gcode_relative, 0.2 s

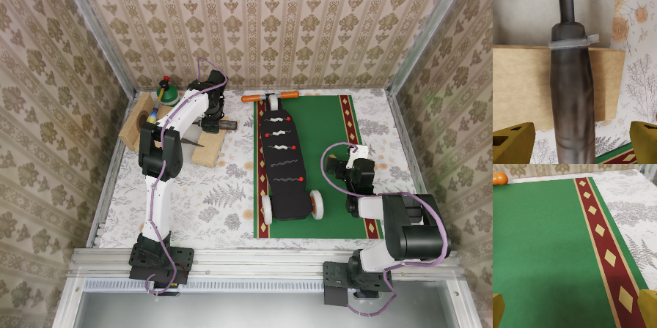R 377 -287 82, 90 -2 -43, -2 -100 -1, 93. L 500 204 100, 34 10 -94, 94 -5 34, 65. Camera -149 -9 938, 48 7 -87, 10 -99 -3

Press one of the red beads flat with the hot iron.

T2 G91 G1 X1.5 Y1.5 Z-13.8 A1.0 B1.2 C0.4 S59.4
